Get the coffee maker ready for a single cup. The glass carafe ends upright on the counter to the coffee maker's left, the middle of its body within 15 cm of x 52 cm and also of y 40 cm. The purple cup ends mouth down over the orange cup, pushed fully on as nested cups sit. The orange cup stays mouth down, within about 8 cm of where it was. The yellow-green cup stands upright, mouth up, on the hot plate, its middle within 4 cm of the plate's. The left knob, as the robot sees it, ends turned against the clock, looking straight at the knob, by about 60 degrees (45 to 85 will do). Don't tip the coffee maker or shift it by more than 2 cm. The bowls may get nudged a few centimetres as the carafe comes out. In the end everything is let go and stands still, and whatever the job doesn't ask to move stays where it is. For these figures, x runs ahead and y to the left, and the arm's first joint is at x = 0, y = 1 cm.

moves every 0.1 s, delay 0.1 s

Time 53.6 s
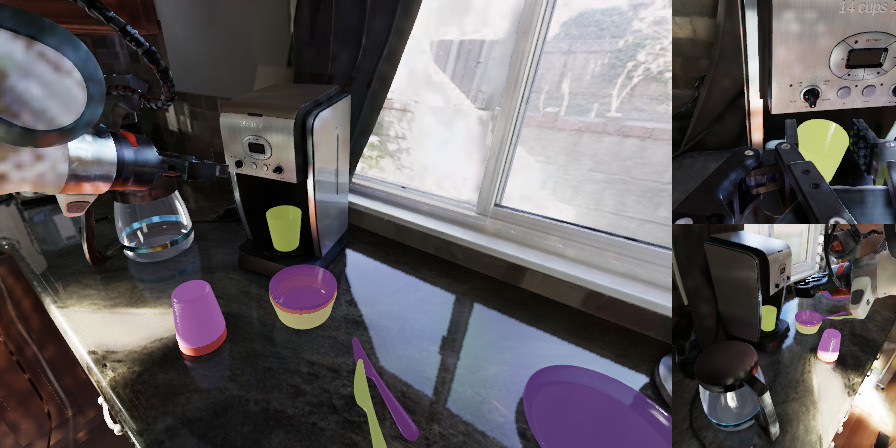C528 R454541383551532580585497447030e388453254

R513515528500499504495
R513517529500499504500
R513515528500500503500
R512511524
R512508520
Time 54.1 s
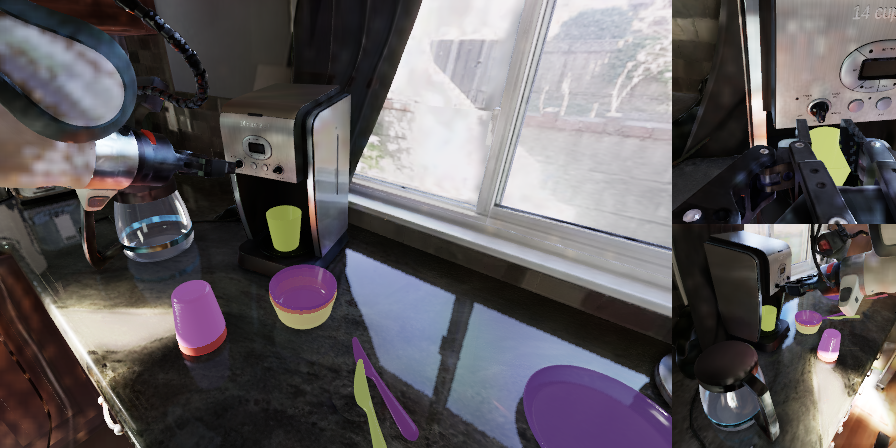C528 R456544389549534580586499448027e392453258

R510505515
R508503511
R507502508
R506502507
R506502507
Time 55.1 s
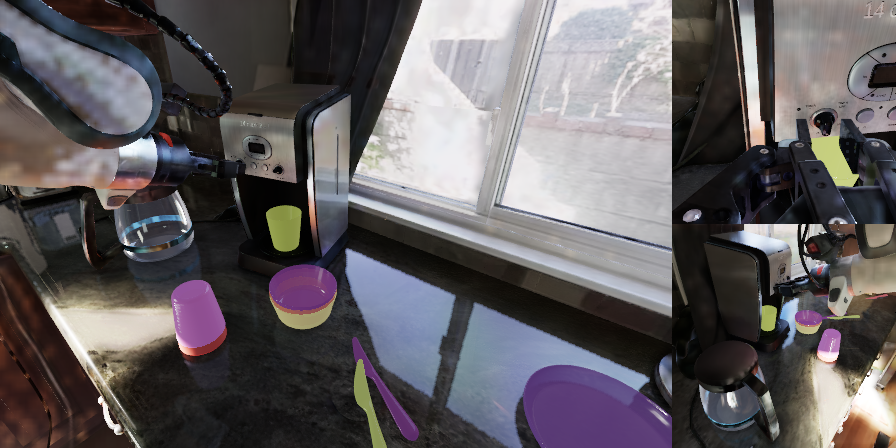C528 R459546393549534580585499448027e396453263

hold
R498498499
R498498499
R497496498501499500500
R496493497
R496494497
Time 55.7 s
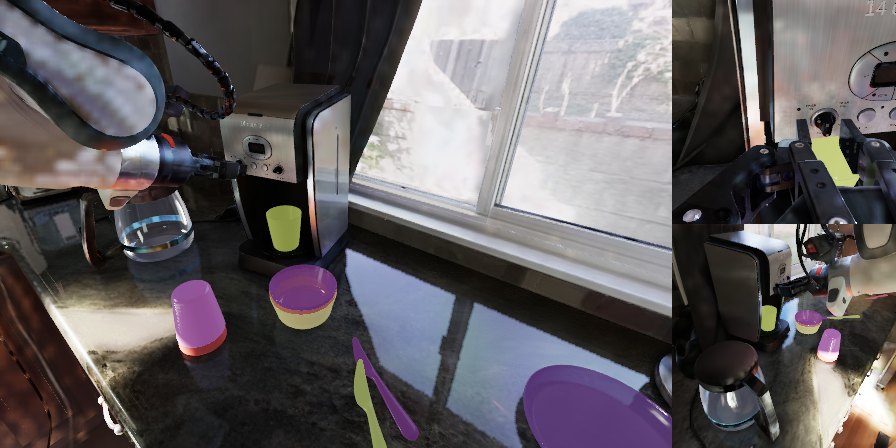C528 R459546393549535580585500448027e397453263

R497494497
R497494496
R498494496
R498494496
R498494496
R498495496
R498496496
R498499496
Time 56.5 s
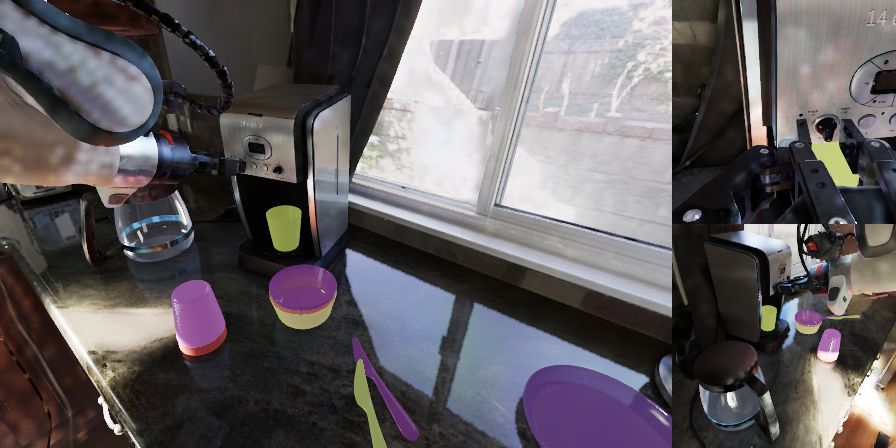C528 R459544393549533581586499448027e396453262

R498502496
R498504496
R498504497
R499502499
hold
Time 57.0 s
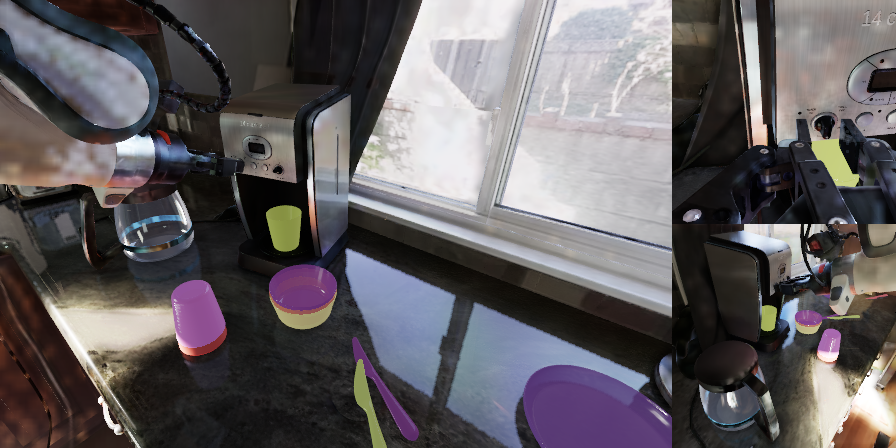C528 R458545392548534581586500449027e395453261

hold
hold
R500500501500499500473
R500500501500499500473
R501500501500499500475
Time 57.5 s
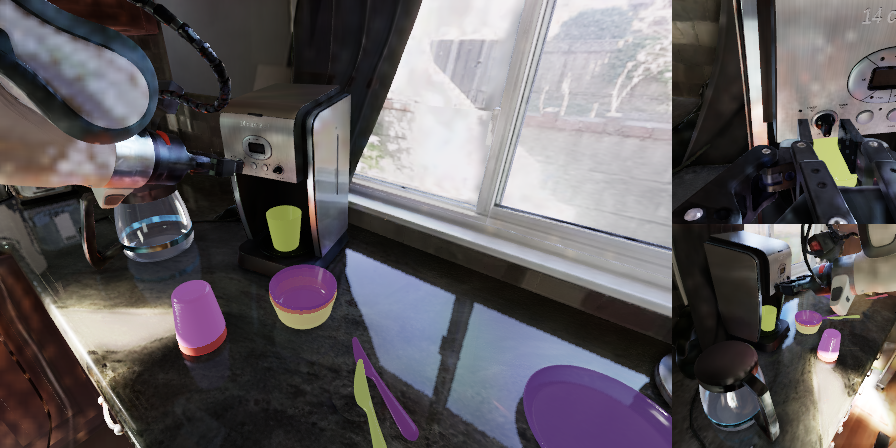C528 R458545392548534581586500449016e395453261

R501500501500500500485
R499500502500500500493
R499500502500500500493
R499500502500500500493
R499500502
R499500502
R499500502
R499500502
R499500502498500496493
R500500502496500492493
R500500501493500486493
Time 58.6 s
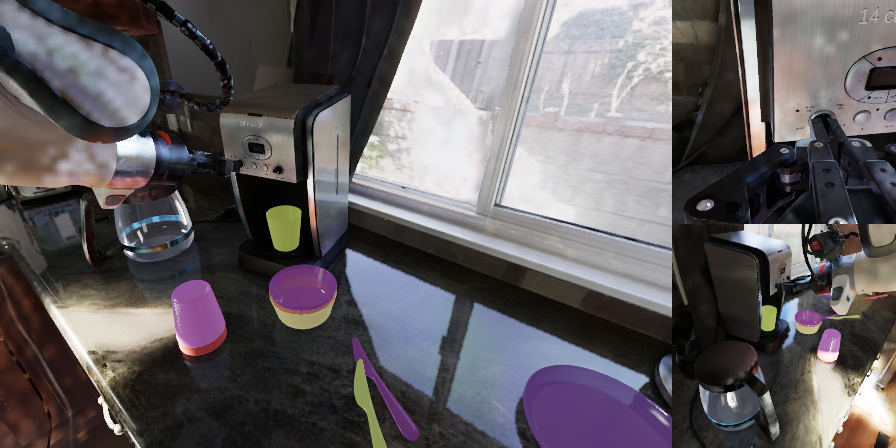C528 R458545392549534580586498449007e395453261

R501500501492500481493
R501500501491500477493
R501500501490500474493
R502500501490500473493
R502500501490500473493
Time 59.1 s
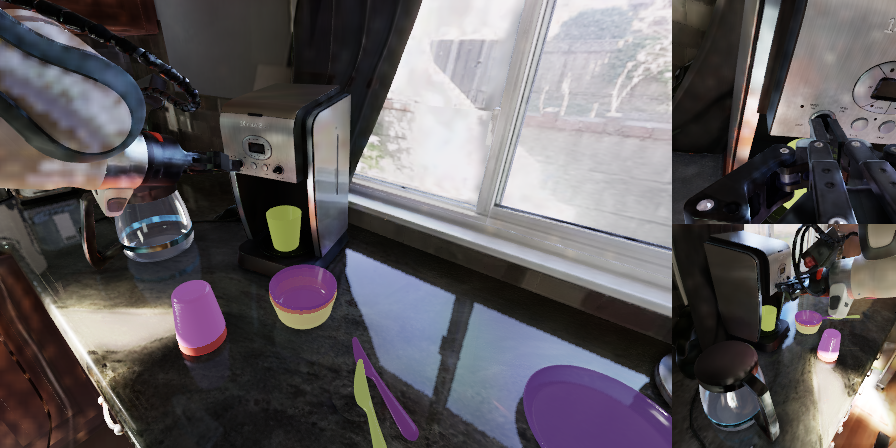C528 R458545392556530577582471451007e394453262

R502500500490500473493
R502500500489500473493
R502500500489501473493
R502499500489501473493
R502499500489501473493
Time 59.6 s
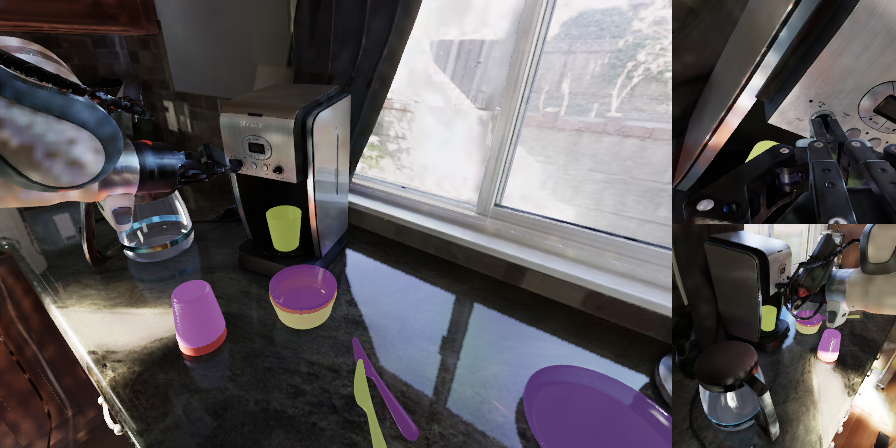C528 R459545392564521574569441458007e394453263

R503499500489501474493
R503499500489501474493
R503499500489501473493
R503499500490501475493
R503499500491501477493
